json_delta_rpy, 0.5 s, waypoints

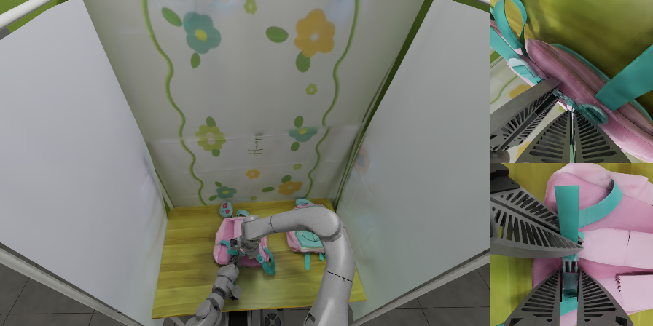R 436 -66 62, 13 -1 -99, 99 9 13, 28. L 433 -9 75, 87 -34 -37, 2 75 -66, 3. Camera -46 -18 1259, 68 -2 -73, -2 -100 1

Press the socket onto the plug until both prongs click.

{"right": {"position": {"x": 0.0, "y": 2.0, "z": 2.0}, "rotation": {"roll": 0.6, "pitch": 0.0, "yaw": -0.2}, "grip": 0.00}, "left": {"position": {"x": -0.3, "y": 0.0, "z": -0.4}, "rotation": {"roll": -0.1, "pitch": 0.2, "yaw": 0.2}, "grip": 0.00}}
